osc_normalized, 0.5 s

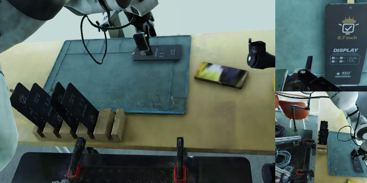R 726 10 53, 0 -15 -99, 100 1 0, 88. Camera -4 -198 714, 61 25 -75, 17 -97 -19

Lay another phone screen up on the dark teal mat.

[-0.372, 0.111, 0.116, 0.344, 0.010, -0.004, -1.00]
